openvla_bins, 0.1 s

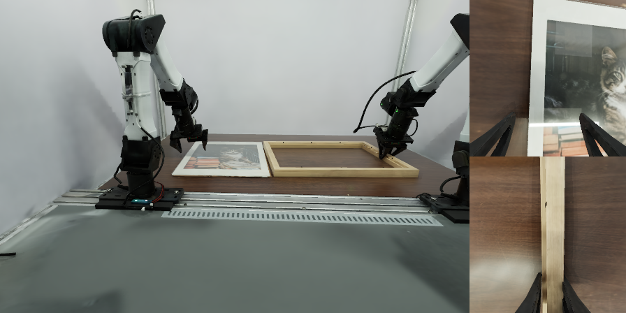R 555 -2 917, 1 80 61, 100 0 -1, 26. L -162 -31 960, 11 70 71, 99 -10 -5, 92. Camera 303, 0 -95 -31

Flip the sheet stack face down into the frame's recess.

128 128 128 128 128 128 31 128 128 128 128 128 128 250
